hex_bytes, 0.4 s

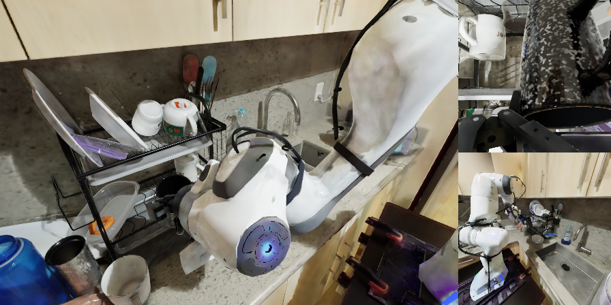R -139 361 411, -51 42 75, -83 -1 -55, 86. Camera 633, -1 52 86, 100 2 0

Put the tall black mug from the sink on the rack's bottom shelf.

8108908087DD76A7DC782
